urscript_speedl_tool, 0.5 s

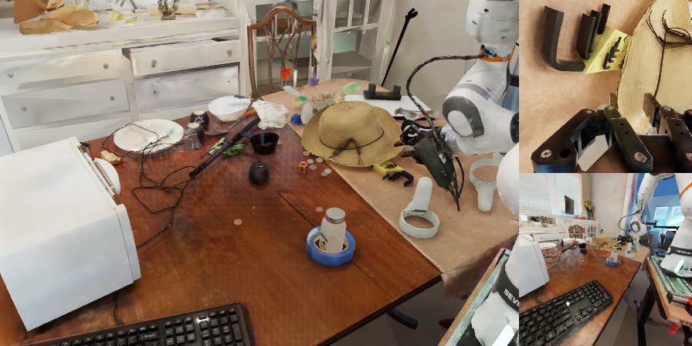R 412 626 1076, -44 56 70, -60 -77 24, 36. Camera 694, 0 55 83, 100 0 0

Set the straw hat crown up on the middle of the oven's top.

speedl(in_tool([-0.005, -0.009, 0.002, 0.01, -0.02, 0.02]), a=5)
rq_move(153)
